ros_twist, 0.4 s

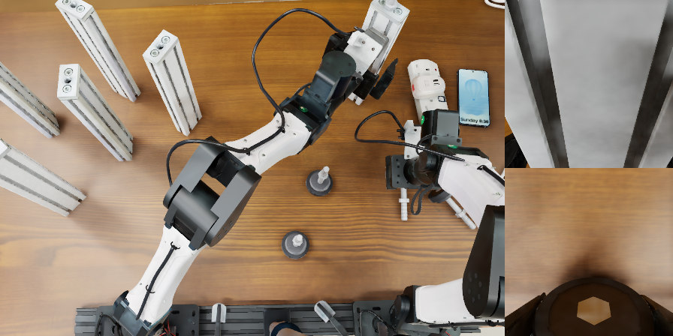R 294 -285 22, 22 0 -98, -3 -100 -1, 57. L 510 -206 176, 73 -65 -20, -67 -75 -1, 93. Camera 28 32 911, 31 1 -95, -2 -100 -2

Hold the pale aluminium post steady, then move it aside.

right_twist: {linear: {x: 0.004, y: 0.024, z: 0.180}, angular: {x: 0.09, y: -0.10, z: 0.10}}
right_gripper: {position: 0.044}
left_twist: {linear: {x: -0.102, y: 0.117, z: -0.009}, angular: {x: 0.03, y: 0.00, z: 0.05}}
left_gripper: {position: 0.094}
